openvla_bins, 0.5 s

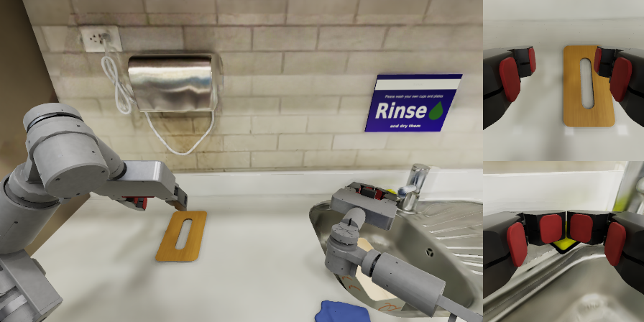R 529 116 919, 62 -14 78, 78 28 -57, 1. L -247 134 715, 1 41 91, 100 5 -3, 106. Base. Camera 547, -1 -90 -44

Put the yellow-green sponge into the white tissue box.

115 124 126 126 127 130 0 128 128 128 128 128 128 255 128 128 128
